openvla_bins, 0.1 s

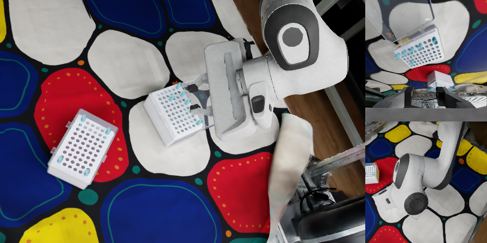R 24 -47 772, -92 23 32, 10 93 -36, 35. Camera 761, 40 -39 -83

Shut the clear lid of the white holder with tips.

136 128 135 130 122 123 119
